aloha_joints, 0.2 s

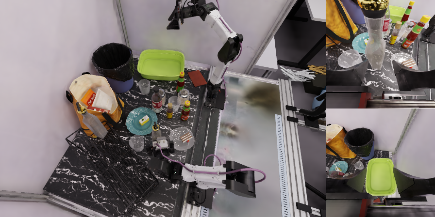R joints -41 89 105 -40 -48 -18, 378 -472 404, 95 18 -26, 18 -98 -1, 86. L joints 3 60 20 12 66 22, 246 173 138, 42 -89 -19, -90 -43 5, 82. Camera 142 451 972, 15 -49 -86, -96 -28 0
[0.061, 1.044, 0.350, 0.215, 1.147, 0.392, 0.95, -0.710, 1.547, 1.829, -0.705, -0.844, -0.312, 1.00]

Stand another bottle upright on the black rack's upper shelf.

[-0.007, 1.091, 0.346, 0.382, 1.027, 0.292, 0.96, -0.710, 1.547, 1.829, -0.705, -0.844, -0.312, 1.00]
